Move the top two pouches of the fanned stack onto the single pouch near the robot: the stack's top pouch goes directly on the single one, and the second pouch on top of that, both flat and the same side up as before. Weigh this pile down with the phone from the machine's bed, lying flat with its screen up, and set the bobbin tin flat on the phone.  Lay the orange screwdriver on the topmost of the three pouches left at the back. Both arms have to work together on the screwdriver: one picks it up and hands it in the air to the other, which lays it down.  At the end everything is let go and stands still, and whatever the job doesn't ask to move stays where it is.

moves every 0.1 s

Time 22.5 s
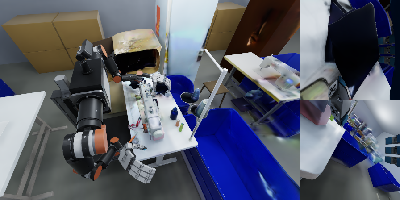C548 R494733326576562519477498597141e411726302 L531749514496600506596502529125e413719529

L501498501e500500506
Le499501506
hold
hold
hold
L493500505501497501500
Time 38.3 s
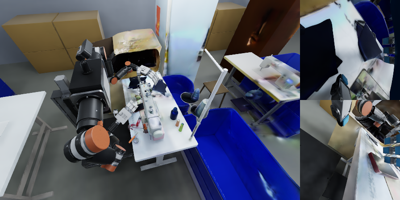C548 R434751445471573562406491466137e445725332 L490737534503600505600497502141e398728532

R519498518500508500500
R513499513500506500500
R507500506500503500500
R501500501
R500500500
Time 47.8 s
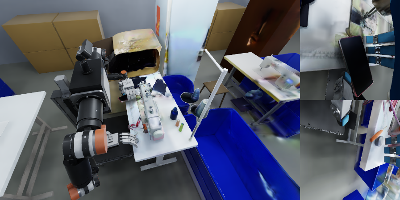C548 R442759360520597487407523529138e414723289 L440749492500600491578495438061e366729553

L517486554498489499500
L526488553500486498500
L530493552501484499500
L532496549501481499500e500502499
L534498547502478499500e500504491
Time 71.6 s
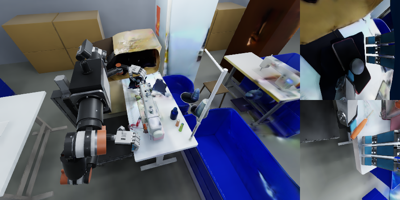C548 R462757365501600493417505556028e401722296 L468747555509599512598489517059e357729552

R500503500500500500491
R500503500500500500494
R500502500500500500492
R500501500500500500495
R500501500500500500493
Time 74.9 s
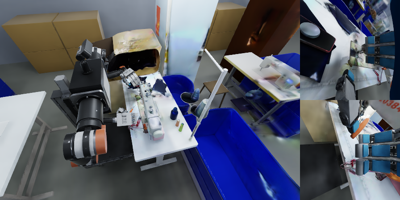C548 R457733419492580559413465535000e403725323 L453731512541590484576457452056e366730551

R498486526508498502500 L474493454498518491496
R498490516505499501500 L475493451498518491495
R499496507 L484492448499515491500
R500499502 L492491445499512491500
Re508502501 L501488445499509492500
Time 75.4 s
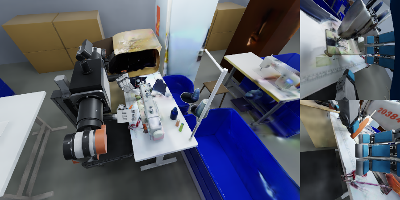C548 R456730425490576564413462532000e404725328 L444727484549582470552445435050e371731541

Re509502501 L510485446500507492500
L516482447501504492495e525498465
L518480449502502492495e524496464
L519478450503501492500
L519477451503501493500
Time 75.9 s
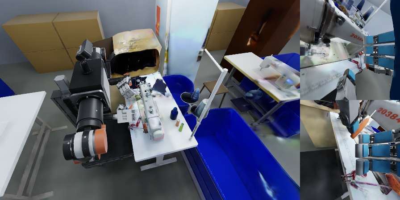C548 R456730425490576564413462532000e406725329 L453718456559575470540441430044e382729525

L518477454503501493500
L517478457503500493500
Re508502501 L512490466502500496500e514495496
Re508502501 L507503474501500498500e508498505
L503511483
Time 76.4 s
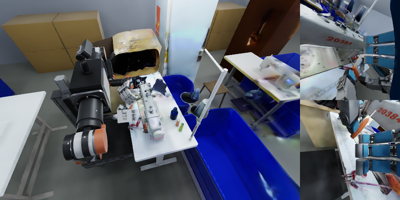C548 R456730425490576564413462532000e407726329 L460713439565571473535441427044e390726518

L502512488
L501507494
L499501499e501501508
Le501501509
hold
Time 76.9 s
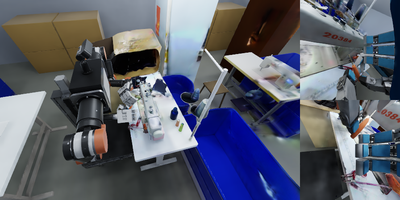C548 R456730425490576564413462532000e408726329 L460716436565571473535441427044e390726519

hold
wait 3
L501505496
L502510493
L501512492
L501513492e503500507
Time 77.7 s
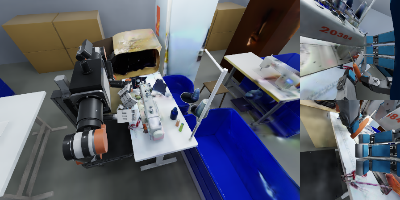C548 R456730425490576564413462532000e408726329 L461720433565571473535441427044e390726518

L501512492500501500500e505501510
L501511493
L501505496500500500486
L500500498500500500486
L501499499500500500496e505500509
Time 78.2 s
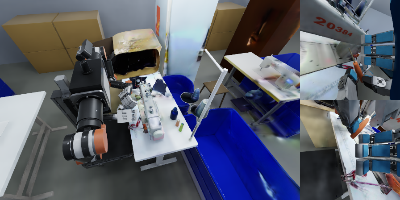C548 R456730425490576564413462532000e408726329 L461723431565571473535441427027e391726520

L501499499500500500495e506500511
L500500499500501499491
L500499499500500500495
L500499500500500500484
L500499500500500500486
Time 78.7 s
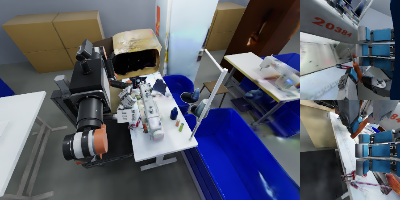C548 R456730425490576564413462532000e408726329 L461723430565571473534441427001e393726522

hold
hold
hold
hold
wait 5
R500500500500500500520
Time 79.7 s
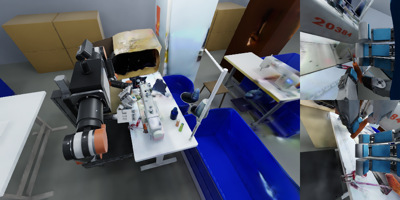C548 R456730425490576564413462532004e408726329 L461723430565571473534441427000e393726522

R500500500500500500520
R500501500500500501523
R500501500500500501514
R498498492500500500510
R496497484500500500505
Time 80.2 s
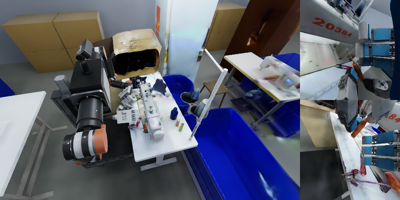C548 R456729423490576564413461532031e408726327 L461723430565571473534441427000e393726522

R494497478500500500507
R492496474500500500506e501502477
R493497478500499500506e501501481
R496498485
R498500492
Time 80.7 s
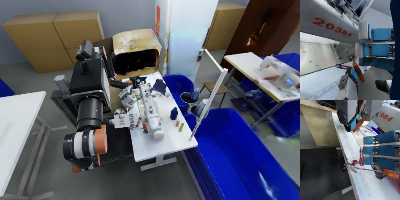C548 R453728413490576564413462531038e407726318 L461723430565571473534441427000e393726522

hold
hold
hold
L500500502e499500499
L500499507499500502500e497500497
L499498515498500505500e495501494
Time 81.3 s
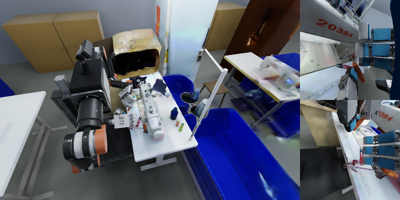C548 R453728412489576564413462531038e407726317 L461722432564572472535441427000e392726522

L498499523498500507500e493501491
L496503529499500509500e491501489
L492508535500500511500e490501488
L487515541502499513500e488501488
L481522544504499515500e488501488
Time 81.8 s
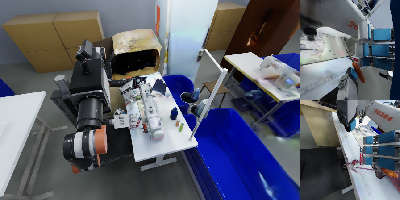C548 R453728412489576564413462531038e407726317 L456727451546585472547451426000e386727515

L475526544505499517500e488501489
L470528543506499518500e488501490
L466528539506499518500e488501492
L465526535506498518500e488501493
L467521529506499517500e490501494
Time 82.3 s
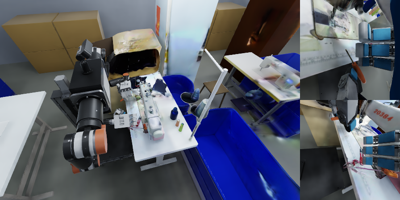C548 R453728412489576564413462531038e407726317 L438741472514598483560478423000e381727511

L474515520505499513500e493500496
L484509511503499507500e495500497
L494503504e498500498
hold
hold
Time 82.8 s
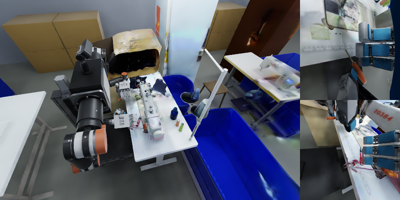C548 R453728412489576564413462531038e407726317 L432744476505599487562487423000e379728511

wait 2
L504500510500499500500
L508500519501497500500
L515501534502494501500e504509533
L520502547502492501500e506510544
L523504553502490501500
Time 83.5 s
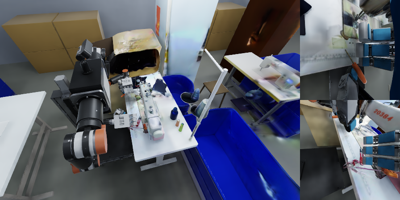C548 R453728412489576564413462531038e407726317 L440745493505599489570489429000e383730523

L526503553502489501500
L534501546502488501500
L542500540502488502500
L548499533503488502500
L552498528503488502500
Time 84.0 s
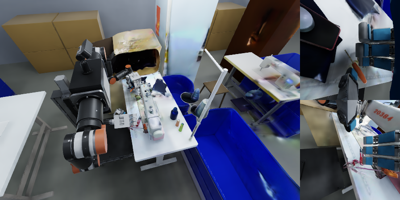C548 R453728412489576564413462531039e407726317 L459745513503600494583494445000e394730534

L553498524502489502500
L554498522502489502500
L555498520502489502500
L555498519501489502500
L555499518501489503500
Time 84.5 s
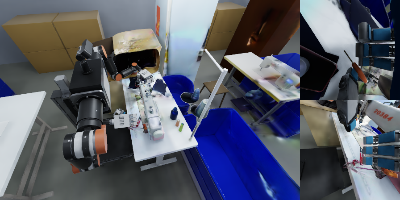C548 R453728412489576564413462531039e407726317 L491745526499600498594500466000e412721540

L555499518502488503500
L556499517502488502500
L556500517502488502500
L553502516503488503500
L551505515504487504500
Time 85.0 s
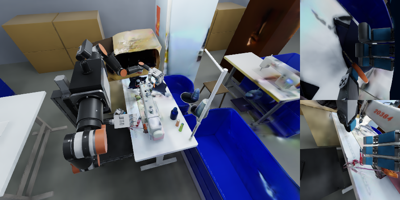C548 R453728412489576564413462531039e407726317 L518747535494600502599506487000e427711543

L540506512503489503500
L529506508503492502500
L517508505502495501500
L508509502
L503511500
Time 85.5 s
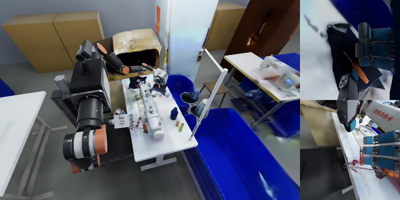C548 R453728412489576564413462531039e407726317 L532752539490599506600510500000e434703544

L501510500
L500505500500500501514
L500500500500499501514
L500499500500500500515
L499499500500500500508
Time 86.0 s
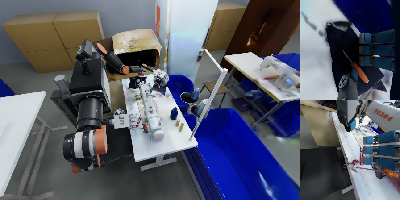C548 R453728412489576564413462531039e407726317 L532753539489599506599511501017e434702544

L500497501500500500511
L500498500500500500509
L500499500500500500505
hold
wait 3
L500490500500500500509
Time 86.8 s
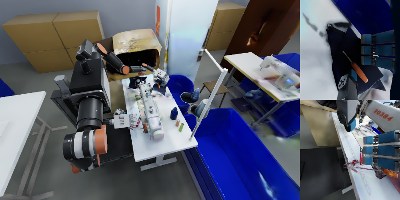C548 R453728412489576564413462531039e407726317 L532752539489599505599511501028e433703543

L500480500500500500508
L489477501499498497526
L479475502498496494523
L472479503497496493534
L470479504497495493526
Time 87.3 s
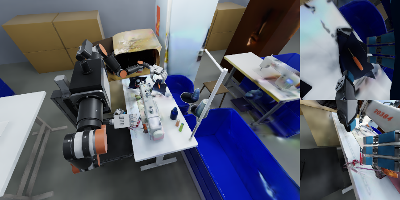C548 R453728412489576564413462531039e407726317 L523738540498600501600502506072e426712538

L477486503498496495522
L485492501499498497512
L493496500499499499506
hold
hold
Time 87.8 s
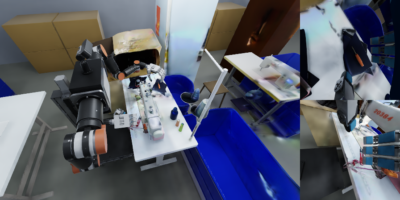C548 R453728412489576564413462531039e407726317 L518735540501600499600499509087e420717535

hold
hold
hold
hold
hold
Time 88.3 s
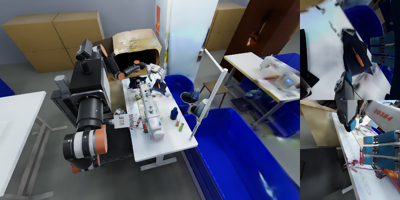C548 R453728412489576564413462531039e407726317 L518735540501600499600499509087e420717535

hold
hold
hold
hold
hold
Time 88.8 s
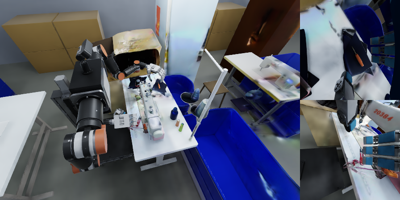C548 R453728412489576564413462531039e407726317 L518735540501600499600499509087e420717535

done
